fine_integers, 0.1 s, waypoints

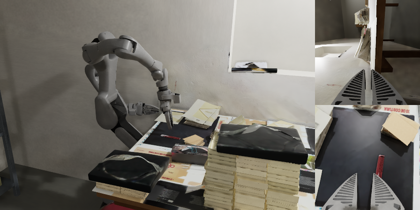R 466 -68 57, 20 2 -98, 10 -100 0, 41. L 261 240 24, 98 19 -1, -1 0 -100, 16. Camera 958 -1667 806, -32 88 -34, 94 34 0
46552,-6845,5692,-31122,-1527,-3134,4086,26135,23970,2407,-13019,10721,-10583,1633

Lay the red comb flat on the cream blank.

47076,-7948,5758,-31173,-978,-3137,4342,26173,23997,2434,-13008,10728,-10561,1824
